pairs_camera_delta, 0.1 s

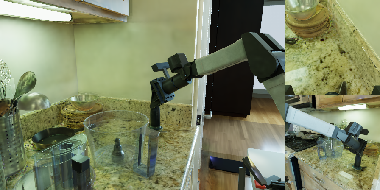R 53 47 903, -68 39 62, 60 -17 78, 35. Camera 378, 0 -97 -24

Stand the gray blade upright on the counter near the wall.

position x=-8 y=+7 z=+4 rotation rx=+2.2 ry=-1.3 rz=+0.9 grip=-35
